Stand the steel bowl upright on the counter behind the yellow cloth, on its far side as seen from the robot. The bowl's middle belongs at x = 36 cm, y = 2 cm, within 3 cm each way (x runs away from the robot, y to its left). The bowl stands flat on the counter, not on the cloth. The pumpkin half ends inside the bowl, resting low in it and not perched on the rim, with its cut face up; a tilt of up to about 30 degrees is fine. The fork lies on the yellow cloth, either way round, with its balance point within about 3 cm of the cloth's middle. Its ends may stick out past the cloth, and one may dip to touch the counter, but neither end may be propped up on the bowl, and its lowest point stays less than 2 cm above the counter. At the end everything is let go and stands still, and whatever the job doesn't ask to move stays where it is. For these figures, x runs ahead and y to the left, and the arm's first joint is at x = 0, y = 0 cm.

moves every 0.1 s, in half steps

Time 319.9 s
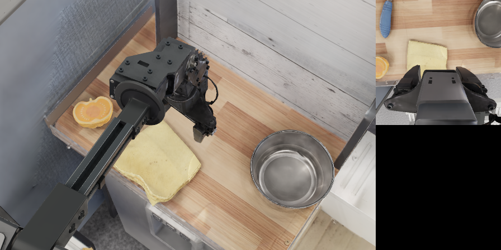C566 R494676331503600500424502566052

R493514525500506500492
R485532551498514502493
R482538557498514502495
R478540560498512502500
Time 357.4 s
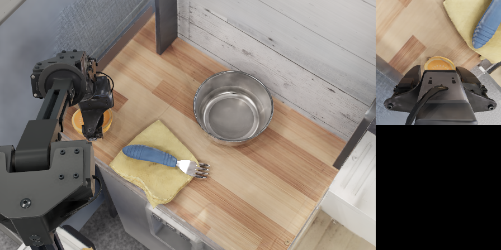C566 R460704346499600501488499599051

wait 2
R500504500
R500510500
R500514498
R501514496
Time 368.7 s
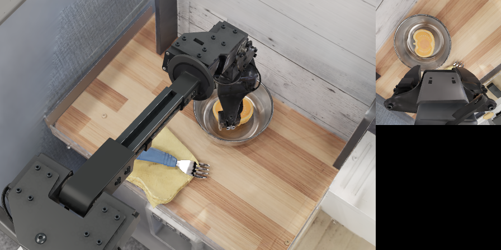C566 R507680339500600503488497599051

hold
hold
hold
hold
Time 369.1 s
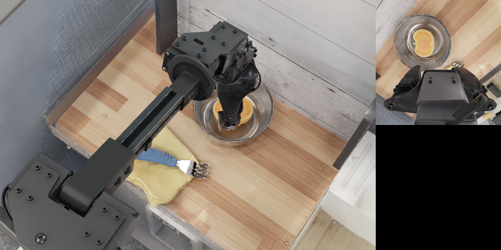C566 R507680339500600502488498599051

hold
hold
hold
hold
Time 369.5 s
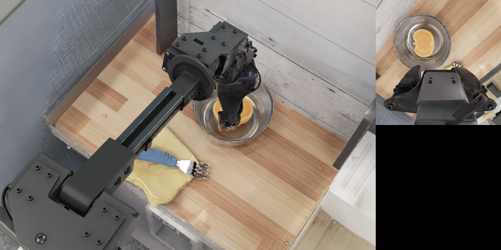C566 R507680339500600502488498599051

done
